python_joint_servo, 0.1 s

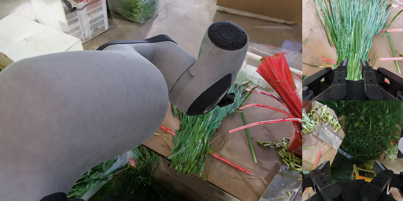R joints 1 -41 1 -154 0 113 46, 332 -297 310, 2 -1 -100, -100 -2 -2, 85. L joints -42 33 10 -94 5 143 -75, 639 -90 179, 31 -4 -95, -13 -99 0, 24. Camera 153 3 764, 63 9 -77, 13 -99 0
right.servo_j([0.013, -0.719, 0.015, -2.680, -0.005, 1.977, 0.796])
right.gripper.move(0.085)
left.servo_j([-0.727, 0.580, 0.171, -1.644, 0.083, 2.493, -1.313])
left.gripper.move(0.024)

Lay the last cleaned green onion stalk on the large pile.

finish()
